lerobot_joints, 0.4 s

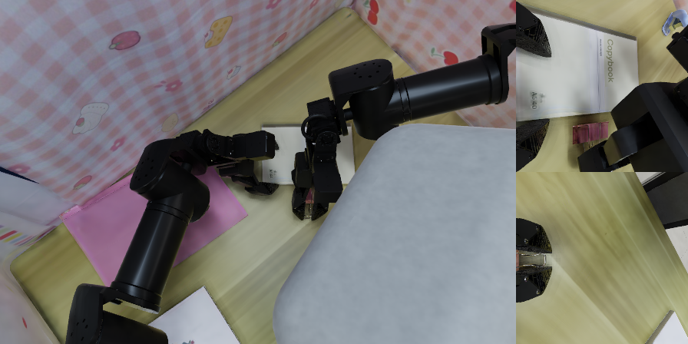R joints -28 -53 68 -112 13 -3 71, 172 -89 22, -42 38 -83, 65 76 3, 17. L joints -42 16 -72 -73 -7 1 -67, 300 -113 8, -39 -52 -76, -76 65 -6, 79. Camera 167 58 886, 17 -14 -97, -64 -77 0
{"right_j1.pos": -27.8, "right_j2.pos": -52.5, "right_j3.pos": 68.2, "right_j4.pos": -112.0, "right_j5.pos": 13.4, "right_j6.pos": -3.1, "right_j7.pos": 70.6, "right_grip.pos": 19, "left_j1.pos": -41.8, "left_j2.pos": 16.1, "left_j3.pos": -71.6, "left_j4.pos": -72.9, "left_j5.pos": -7.4, "left_j6.pos": 1.2, "left_j7.pos": -67.3, "left_grip.pos": 86}

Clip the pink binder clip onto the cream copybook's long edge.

{"right_j1.pos": -27.1, "right_j2.pos": -53.2, "right_j3.pos": 69.4, "right_j4.pos": -115.8, "right_j5.pos": 17.8, "right_j6.pos": 2.3, "right_j7.pos": 71.1, "right_grip.pos": 0, "left_j1.pos": -43.9, "left_j2.pos": 15.3, "left_j3.pos": -74.0, "left_j4.pos": -71.3, "left_j5.pos": -4.8, "left_j6.pos": 3.2, "left_j7.pos": -68.1, "left_grip.pos": 81}
